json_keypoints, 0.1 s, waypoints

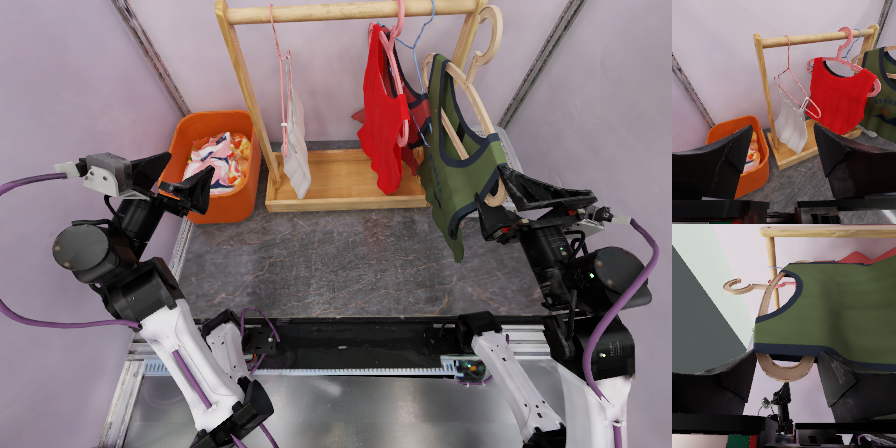R 179 -238 464, 98 14 12, 12 0 -99, 79. L 227 293 478, 91 -34 24, -33 -94 -6, 85. Camera -111 14 855, 49 3 -87, 1 -100 -3
{"right": {"points": [61.2, -255.1, 450.0, 173.1, -238.1, 513.8, 185.1, -237.6, 415.2]}, "left": {"points": [117.9, 333.0, 449.2, 209.7, 243.3, 475.4, 244.5, 342.4, 481.5]}}

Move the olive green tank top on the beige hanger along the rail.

{"right": {"points": [62.5, -257.2, 464.4, 172.4, -245.2, 519.5, 185.2, -243.5, 462.3]}, "left": {"points": [118.0, 333.4, 449.2, 209.6, 243.4, 475.0, 244.7, 342.4, 481.3]}}
